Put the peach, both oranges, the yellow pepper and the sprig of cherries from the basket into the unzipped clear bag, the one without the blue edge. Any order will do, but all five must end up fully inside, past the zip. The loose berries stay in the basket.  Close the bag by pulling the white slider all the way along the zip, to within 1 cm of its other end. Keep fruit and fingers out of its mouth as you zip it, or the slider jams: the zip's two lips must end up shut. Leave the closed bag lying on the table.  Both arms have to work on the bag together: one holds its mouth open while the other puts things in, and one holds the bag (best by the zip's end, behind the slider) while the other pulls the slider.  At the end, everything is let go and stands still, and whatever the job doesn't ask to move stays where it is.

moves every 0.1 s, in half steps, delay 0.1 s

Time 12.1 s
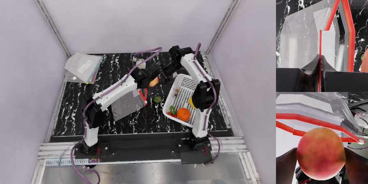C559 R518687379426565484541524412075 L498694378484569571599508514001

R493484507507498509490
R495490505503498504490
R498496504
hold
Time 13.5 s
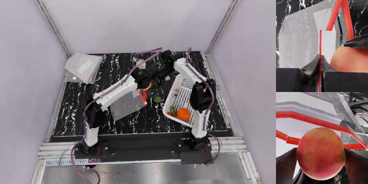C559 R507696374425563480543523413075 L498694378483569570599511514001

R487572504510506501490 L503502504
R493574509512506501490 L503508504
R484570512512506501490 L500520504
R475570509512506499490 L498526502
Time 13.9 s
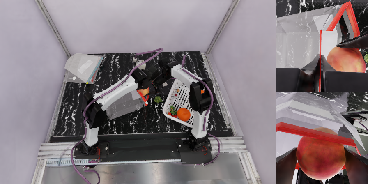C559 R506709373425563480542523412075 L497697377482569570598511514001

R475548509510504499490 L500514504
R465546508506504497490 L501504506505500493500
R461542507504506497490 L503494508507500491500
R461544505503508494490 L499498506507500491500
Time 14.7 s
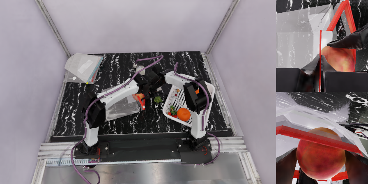C559 R497719372425564482542525413075 L495706377478569569597517514001

R471516504 L511482505506502483500
R473514503 L513482506506502483500
R475512503 L513482506506502483500
R476512501 L514482504504502482500
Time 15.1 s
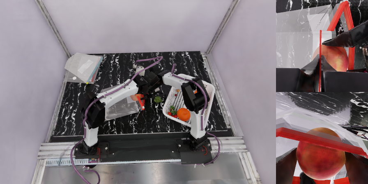C559 R494721372425564483542525413075 L494707377478569569597518514001

R477510503 L515482506504502482500
R482506502 L514480504504502482500
R490504503 L512480501504502482500
R494502503 L512478501502502484500
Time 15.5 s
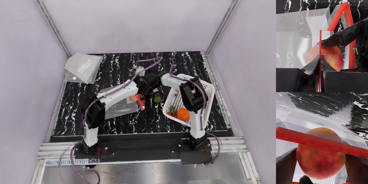C559 R492722371425564483542526413075 L495708377479568570598516514001

R493502505 L512476501502502484500
R496502503 L510476501502502486500
R496502503 L512476499502502486500
L510478499502502486500
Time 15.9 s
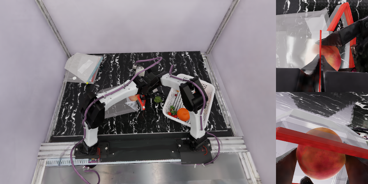C559 R491722372424563484541526413075 L495708377480568570598514514001

L508480499501502488500
L508484501501500490500
R504502499 L508488501503500494500
R504502499 L506492503
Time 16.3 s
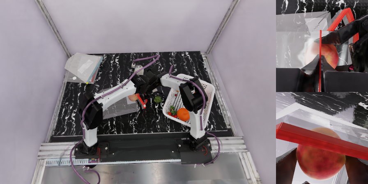C559 R491722372424563484540527412075 L495706377483569570598511514001

R504500499 L506498503
R504500499 L506496503
R504502499 L506498503
L506498503
L506496503
L506496503
L504498502
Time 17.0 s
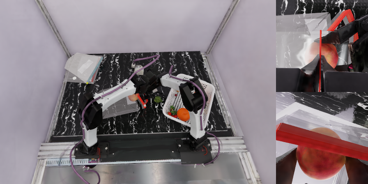C559 R491723372424563484540526412075 L496706377483569570599511514001

L503498504
L503498504
L503498504
L503500504
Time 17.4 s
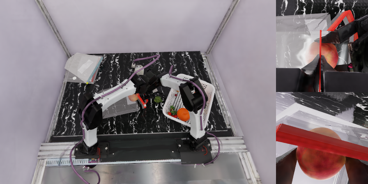C559 R491723372425564484540526412075 L496705377483569570599511513001

L503502504
L503502504
L503502504
R500496500500500500514 L503502504
R500496500500500500514 L501504504
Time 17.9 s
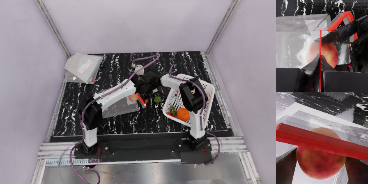C559 R491723372425564484540526412080 L496705377483569571598510514001

R500498500500500500514 L501504504
L502506500
L502506500
L502506500
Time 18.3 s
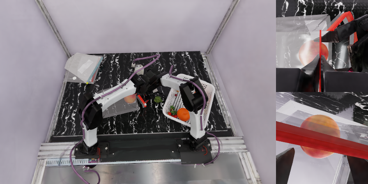C559 R491723372425564484540526412087 L496704378483568571598510514001

L502506500
R520476504 L502506500
R540456505 L502506498
R552440504 L500504498
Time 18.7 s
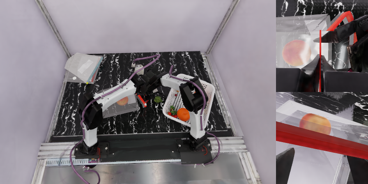C559 R492722371425564484541525412088 L497705378484568571599509514001

R562424506 L495504495
R564416504 L487504492497502508500
R558416501 L481506490495502511500
R554410503500494504500 L481506490495502511500
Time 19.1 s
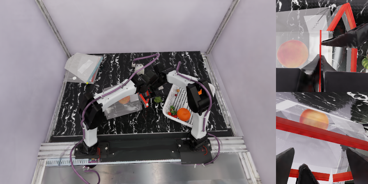C559 R503712374426566486539526412088 L499704379486568572599504515001

R552406500497494506500 L481506490495502511500
R550402502497494506500 L481506492495502511500
R554402501495496505500 L485504492497502510500
R556400501495496505500 L489502495497502508500
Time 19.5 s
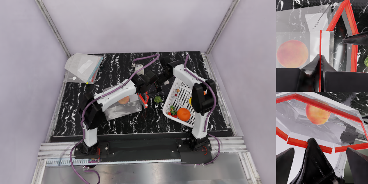C559 R510701377426566487540527412088 L497705378485569571599507514001

R559402499495496505500 L490502497
R571422499497498496500 L494502499
R581446498496498487500 L496500501
R589470497495500479500
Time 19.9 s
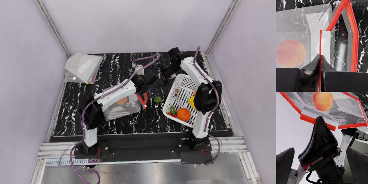C559 R519688379426566490539530413088 L497705377484569570599509513001

R597494498496502471500 L488488501
R601514498496502465500 L478474497
R589524497494502467500 L476468497
R589528497499504462500 L468452494
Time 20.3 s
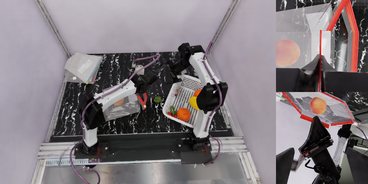C559 R535687380436577493540526412088 L495705376483570570599512512001

R591530497501504456500 L462436495504498497500
R599532498506506450500 L456426497505498495500
R607528497508508449500 L456422497505498493500
R583516494509506461500 L470434498505498493500
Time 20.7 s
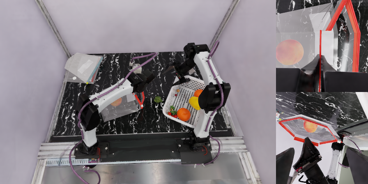C559 R548692381453588498542520412088 L489699376482570569598513513001

R586516490507506459500 L492442501506500485500
R588524491507506457500 L512450503507500477500
R573524493504506464500 L516458504507500477500
R583526496505508460500 L527460507507500473500
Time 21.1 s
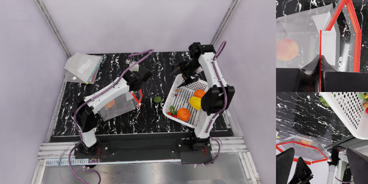C559 R558695380468595501543516411088 L488696375483570570598511513001

R591524501509508457500 L539462511508500467500
R576520503509506463500 L539464511508500469500
R586522505511506461500 L545466514510498465500
R594522508513506457500 L551466514511498463500
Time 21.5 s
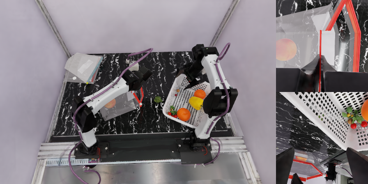C559 R567697380482598505542512410088 L490695375486570570599507513001

R580520506511506463500 L549466514510498465500
R588520507511508459500 L553466515511500463500
R594520510514508455500 L555468515511500461500
R582518508511506461500 L551468514511500463500
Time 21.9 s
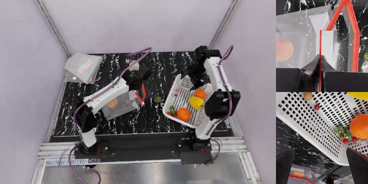C559 R578701379498600509542509410088 L494695377491570571599499514001

R592516509511508457500 L541468511510500469500
R597516514514508453500 L531472508507500475500
R583514510511508459500 L526472505507500479500
R587514511511508459500 L522474505506500481500
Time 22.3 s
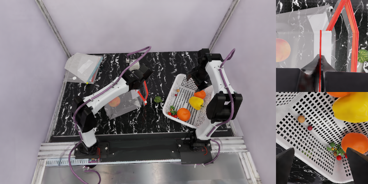C559 R589705379515598513540506409088 L496694378494569572599494514001

R585508513513508459500 L522474505506500481500
R585512511513508459500 L518474502506500483500
R569504511510506467500 L514480502503500488500
R561500514510504469500 L508488501503500492500
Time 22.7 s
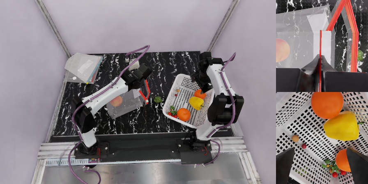C559 R598707379529594516539504408088 L499692378499568574598486514001

R557498513509504473500 L506496501
R555502509507506473500
R552500506507506475500
R547498508507506477500
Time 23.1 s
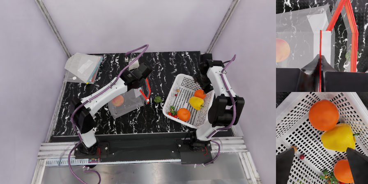C559 R603708380537591518538503408088 L499691378500567574598485514001

R545498508505506478500
R545496508505506478500
R544498505505506478500
R538498503504504482500
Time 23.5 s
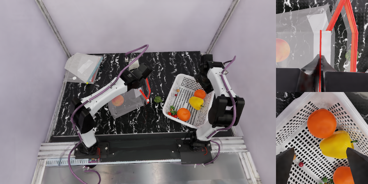C559 R607709380542589519538503407088 L500691378500567574598485514001

R532496502504504484500
R530492504504504486500
R526492505503504488500
R524492503501504490500
